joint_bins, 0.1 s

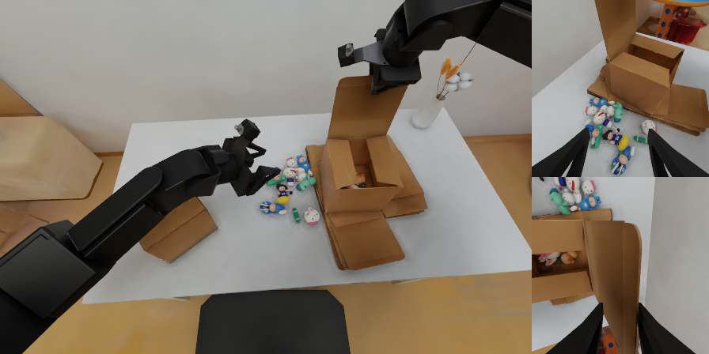R joints -72 39 76 -82 -49 47 71, 636 -207 337, 32 -1 -95, 95 2 32, 32. L joints 18 -29 -43 102 37 -17 -34, 500 19 245, 43 -77 -47, -87 -50 3, 59. Torso joints 14. Base. Camera 220 24 672, 50 0 -87, 0 -100 0

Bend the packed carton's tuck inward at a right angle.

126 128 131 128 128 127 127 65 128 128 128 128 128 128 128 153 128 128 128 128
